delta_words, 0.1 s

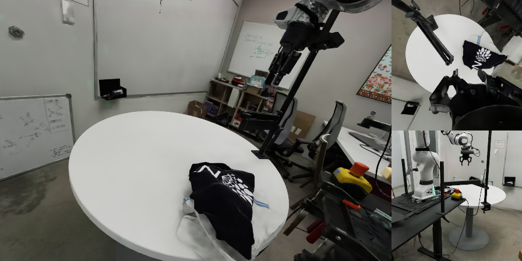R 263 14 544, -9 100 -1, -10 -2 -99, 63. Camera 274, 11 41 91, 97 -26 0

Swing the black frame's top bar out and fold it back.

R right 4 down 36 away 67 tipaway 1 ccw 14 tipright 2 close 6
